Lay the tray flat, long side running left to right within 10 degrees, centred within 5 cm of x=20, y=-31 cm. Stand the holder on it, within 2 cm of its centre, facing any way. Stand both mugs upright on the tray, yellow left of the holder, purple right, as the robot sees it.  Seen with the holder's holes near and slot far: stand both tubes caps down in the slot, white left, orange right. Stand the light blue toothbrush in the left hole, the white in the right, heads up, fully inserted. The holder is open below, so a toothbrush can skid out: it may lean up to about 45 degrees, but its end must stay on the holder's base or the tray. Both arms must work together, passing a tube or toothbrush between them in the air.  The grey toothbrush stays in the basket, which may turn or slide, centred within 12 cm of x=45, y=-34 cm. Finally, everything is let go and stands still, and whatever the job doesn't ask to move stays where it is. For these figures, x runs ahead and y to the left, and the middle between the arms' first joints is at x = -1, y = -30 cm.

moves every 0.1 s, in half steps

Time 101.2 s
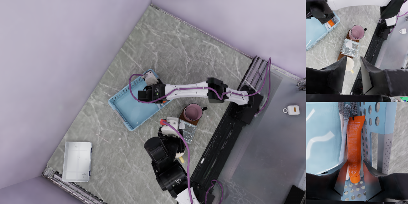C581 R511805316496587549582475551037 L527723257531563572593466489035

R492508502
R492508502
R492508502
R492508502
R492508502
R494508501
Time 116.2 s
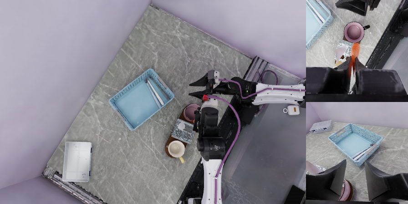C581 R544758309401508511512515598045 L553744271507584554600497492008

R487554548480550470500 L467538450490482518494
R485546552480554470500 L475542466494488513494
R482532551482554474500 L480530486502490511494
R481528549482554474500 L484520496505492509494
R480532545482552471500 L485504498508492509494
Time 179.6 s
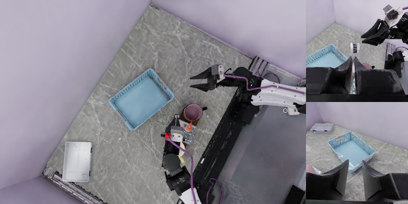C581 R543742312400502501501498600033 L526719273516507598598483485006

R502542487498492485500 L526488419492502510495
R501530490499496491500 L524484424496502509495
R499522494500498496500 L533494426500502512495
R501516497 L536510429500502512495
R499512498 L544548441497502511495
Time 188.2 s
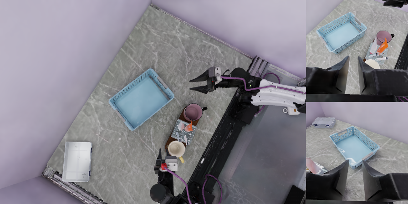C581 R543747310400507497497499600033 L512734240498535594600501502022

L493520465464498494500
L519546465474500492500
L519536474481500493500
L512524481488500496500
L511518484492500498500
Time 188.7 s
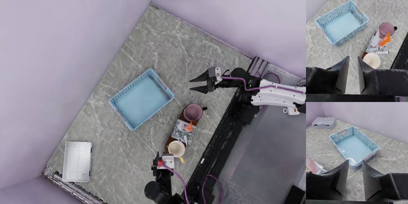C581 R543747310400507497497499600033 L511737237498545589600499503022

L510512489495500499500
L506506491
L504504495
L502504499
L501504502
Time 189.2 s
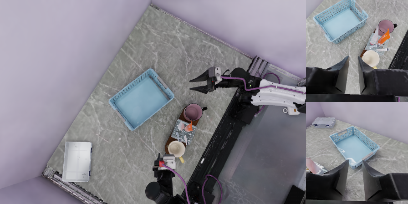C581 R543747310400507497497499600033 L512738235498547588600499503022

hold
hold
L499496503
L499496503
L499496503
L499496503
L499496503
L499496503
L498496501
L498496501
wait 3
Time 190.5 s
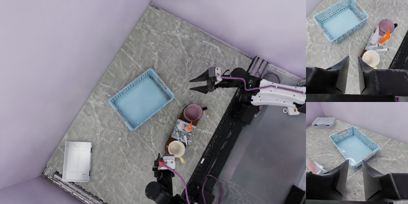C581 R543747310400507497497499600033 L512738235498547588600499503022

hold
hold
hold
hold
hold
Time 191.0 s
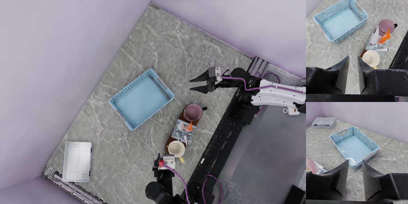C581 R543747310400507497497499600033 L512738235498547588600499503022

done
